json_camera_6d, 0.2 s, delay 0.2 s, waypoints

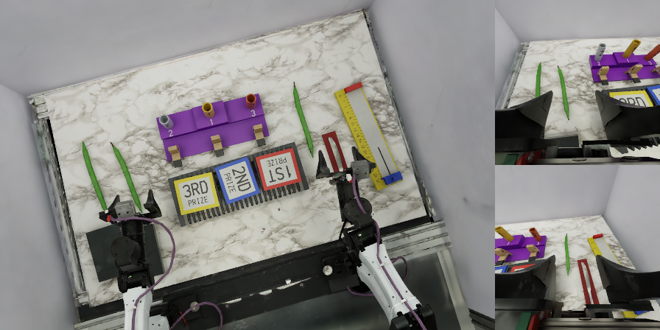R 254 -36 1164, -12 -97 19, 99 -12 1, 89. L -324 87 1189, -17 -93 34, 98 -19 -2, 89. Camera 1342, 0 -11 -99
{"right": {"position": [0.254, -0.036, 1.164], "rotation": [-0.008, -0.190, -0.982, 0.993, -0.116, 0.014], "gripper": 0.089}, "left": {"position": [-0.324, 0.087, 1.189], "rotation": [-0.083, -0.330, -0.940, 0.982, -0.186, -0.022], "gripper": 0.089}}

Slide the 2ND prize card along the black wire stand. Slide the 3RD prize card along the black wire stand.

{"right": {"position": [0.182, 0.018, 1.181], "rotation": [-0.488, -0.266, -0.832, 0.815, -0.481, -0.324], "gripper": 0.089}, "left": {"position": [-0.291, 0.097, 1.196], "rotation": [-0.256, -0.716, -0.649, 0.966, -0.158, -0.206], "gripper": 0.089}}
